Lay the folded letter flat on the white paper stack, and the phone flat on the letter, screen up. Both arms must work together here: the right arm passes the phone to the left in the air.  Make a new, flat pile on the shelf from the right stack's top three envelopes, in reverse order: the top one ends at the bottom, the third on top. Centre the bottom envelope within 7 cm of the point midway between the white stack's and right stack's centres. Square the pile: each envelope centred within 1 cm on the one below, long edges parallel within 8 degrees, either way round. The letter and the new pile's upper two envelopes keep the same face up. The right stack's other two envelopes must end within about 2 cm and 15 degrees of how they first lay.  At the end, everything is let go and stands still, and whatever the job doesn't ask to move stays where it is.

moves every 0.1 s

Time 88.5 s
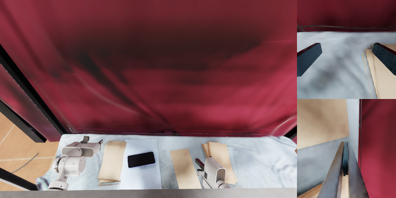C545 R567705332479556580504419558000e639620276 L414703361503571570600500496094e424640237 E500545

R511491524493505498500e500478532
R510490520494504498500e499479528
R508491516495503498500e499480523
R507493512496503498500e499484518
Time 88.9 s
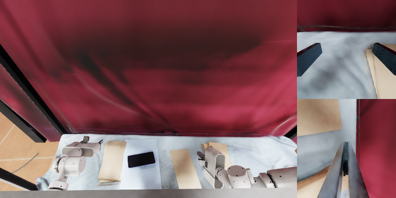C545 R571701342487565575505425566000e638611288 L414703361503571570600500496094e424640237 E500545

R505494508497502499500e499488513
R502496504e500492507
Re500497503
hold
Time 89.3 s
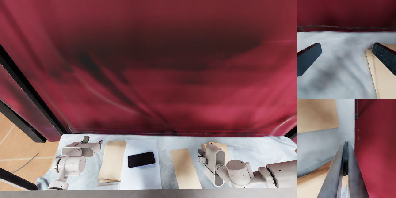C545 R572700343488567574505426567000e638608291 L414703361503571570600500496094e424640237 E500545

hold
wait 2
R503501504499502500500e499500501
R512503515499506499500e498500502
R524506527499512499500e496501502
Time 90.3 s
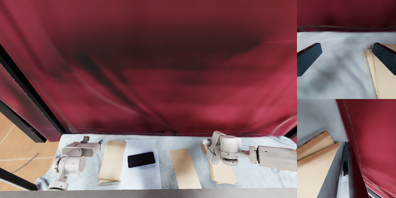C545 R596705364520573565537433564000e634608293 L414703361503571570600500496094e424640237 E500545

R550510528492535509500e489501506
R544511519492536512500e488501507
R535511510492536516500e490499507
R524511505491536520500e491498507
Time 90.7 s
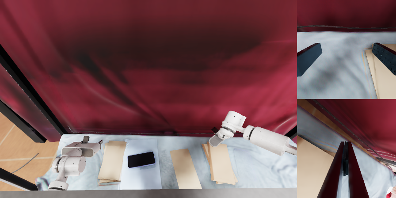C545 R614709372533586539579452539000e629608296 L414703361503571570600500496094e424640237 E500545

R512510501492534522500e490498507
R501509499494531522500e491498507
R494506500494528522500e491498507
R489503501495525520500e492498506
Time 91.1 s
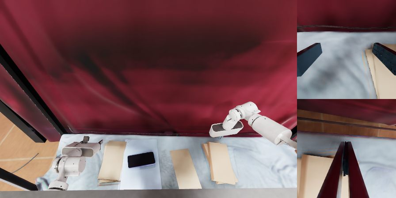C545 R615713372515597518599484501000e626607299 L414703361503571570600500496094e424640237 E500545

R487501502497520517500e494497505
R490501502498514512500e497498503
R494500502499508507500e498499502
R497500501500503503500e500500500
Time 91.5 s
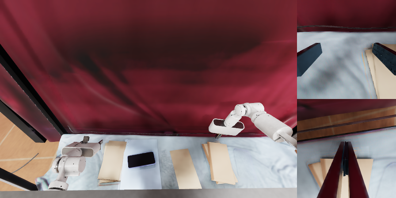C545 R611713372503599513598500483000e624606301 L414703361503571570600500496094e424640237 E500545

hold
hold
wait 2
R500504499498500500500
R500508497497500500500
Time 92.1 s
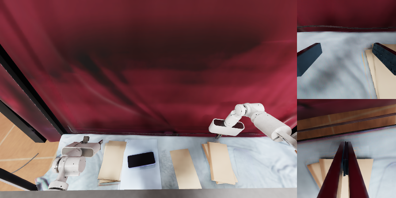C545 R611714372502599511598500482000e622606302 L414703361503571570600500496094e424640237 E500545

R499509497497500501500
R499508498497500501500
R499504496
R498501495
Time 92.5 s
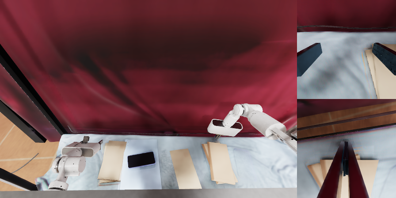C545 R610716372501600509598501482000e617604304 L414703361503571570600500496094e424640237 E500545

R499500495
R500501494
R500501495
R500501495
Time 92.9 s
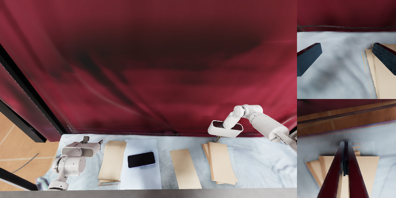C545 R609716369501600509598500482000e621606302 L414703361503571570600500496094e424640237 E500545

R500501495
R500501497
R500501497
R499500497
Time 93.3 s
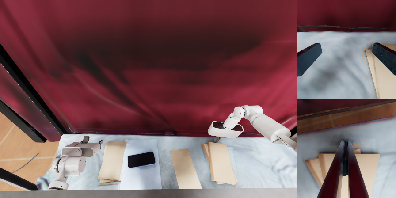C545 R609716368501600509598500482000e623607300 L414703361503571570600500496094e424640237 E500545

R500500496
R500501496
R500501496
R500500497
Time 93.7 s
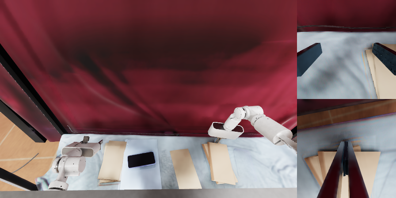C545 R609716367501600509598501482000e624608299 L414703361503571570600500496094e424640237 E500545

R500500497
R500501496
R500501496
R500500497
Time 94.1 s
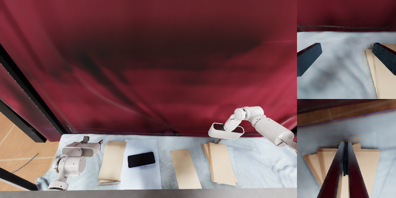C545 R609716365501600509598500482000e626608298 L414703361503571570600500496094e424640237 E500545

R500500498
hold
hold
hold
R499501494
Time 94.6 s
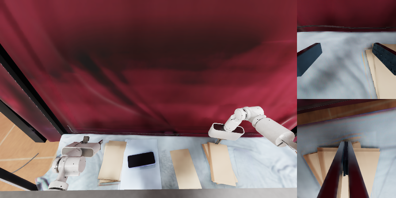C545 R609716364501600509598501482000e627609297 L414703361503571570600500496094e424640237 E500545

R498501488
R498501486
R498501486
R499501486
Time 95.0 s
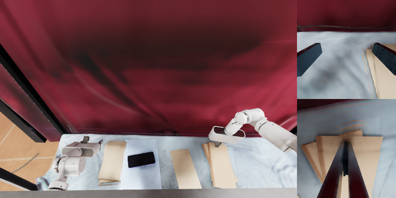C545 R607716359501600509598501482000e632610293 L414703361503571570600500496094e424640237 E500545

R499501486
R498500486
R498500486
R498501486
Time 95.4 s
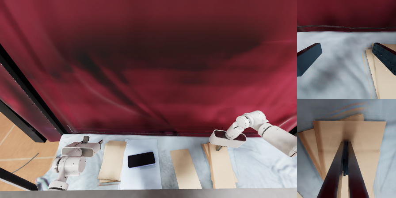C545 R606716353501600509598501482000e636611290 L414703361503571570600500496094e424640237 E500545

R499501486
R499501486
R498501487
R498500487
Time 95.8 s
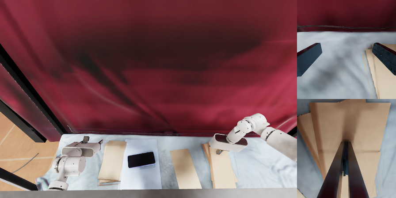C545 R605716347501600509598501482000e640612286 L414703361503571570600500496094e424640237 E500545

R498500486
R498501486
R499501487
R499500487
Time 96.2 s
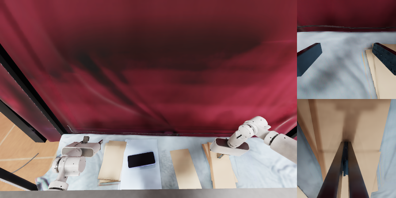C545 R604716342501600509598501482000e642612284 L414703361503571570600500496094e424640237 E500545

R498501486
R499495492
R500488498
R501487500501499500500
